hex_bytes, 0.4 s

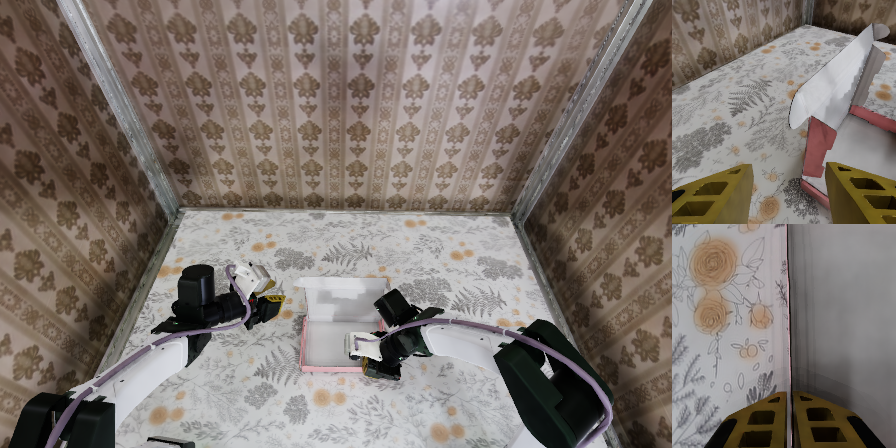R 72 831 303, -50 87 -6, 2 8 100, 1. L -137 687 420, 76 36 54, 59 -3 -81, 39. Camera 856, 0 74 67, 100 0 0

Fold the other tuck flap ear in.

800800800800800800FFF8507577FE53A84087B933
